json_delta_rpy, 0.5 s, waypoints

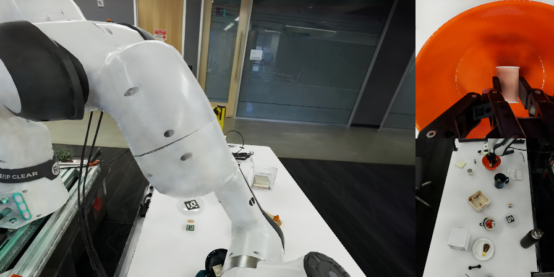R 558 -385 29, 1 0 -100, -71 70 -1, 26. Camera 348 -519 615, 19 90 -38, 98 -16 10

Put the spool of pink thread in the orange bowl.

{"arm": {"position": {"x": 2.9, "y": -1.5, "z": 1.9}, "rotation": {"roll": 0.1, "pitch": 0.4, "yaw": 0.7}, "grip": 0.00}}
